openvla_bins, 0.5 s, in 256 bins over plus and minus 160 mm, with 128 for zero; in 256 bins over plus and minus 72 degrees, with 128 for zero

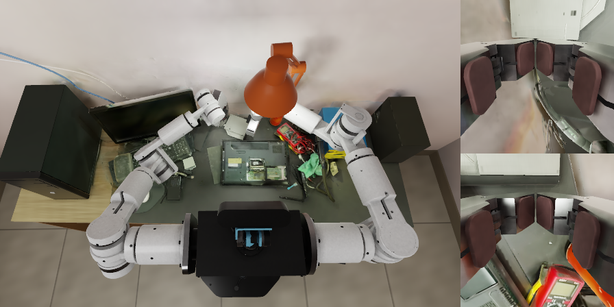R 136 -148 1459, 6 7 100, 41 -91 4, 15. L -33 -202 1466, 18 6 98, -37 93 1, 16. Camera 1338, -1 -38 -93

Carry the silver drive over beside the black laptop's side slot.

128 128 128 128 128 128 37 126 124 143 128 128 128 39
